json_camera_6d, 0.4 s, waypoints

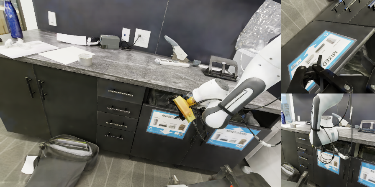R 187 113 845, -48 45 75, -54 -83 15, 88. Camera 372, 18 -82 -54
{"arm": {"position": [0.187, 0.113, 0.845], "rotation": [-0.690, 0.334, -0.642, -0.538, -0.830, 0.146], "gripper": 0.088}}

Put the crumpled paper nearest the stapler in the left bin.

{"arm": {"position": [0.194, 0.107, 0.824], "rotation": [-0.589, 0.408, -0.697, -0.636, -0.766, 0.089], "gripper": 0.088}}
